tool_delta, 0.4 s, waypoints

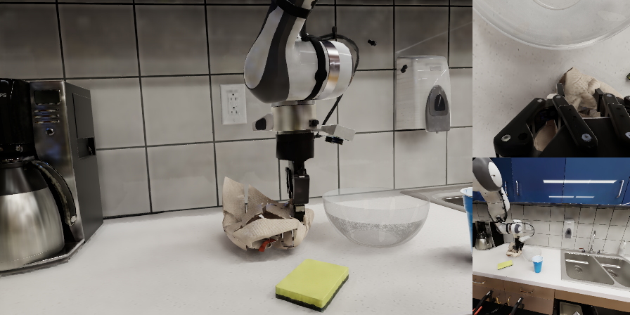R 115 183 609, 1 100 0, -4 0 -100, 38. Camera 247, -1 10 99, 100 5 0

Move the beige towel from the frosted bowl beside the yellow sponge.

R500501498500500500470
